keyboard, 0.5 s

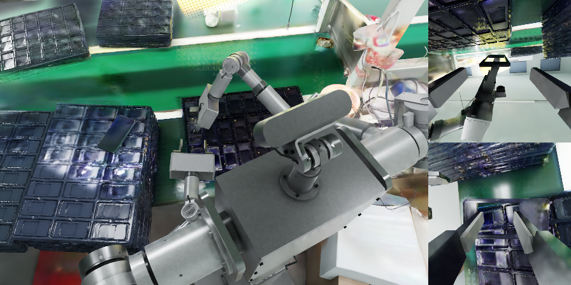R -71 1053 692, -42 88 -23, 0 25 97, 38. L -78 1042 615, -2 26 96, -100 -9 0, 80. Camera 1211, 0 86 51, 100 0 0

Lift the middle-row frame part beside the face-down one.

R> a2 r6 s11 z8 L> x6
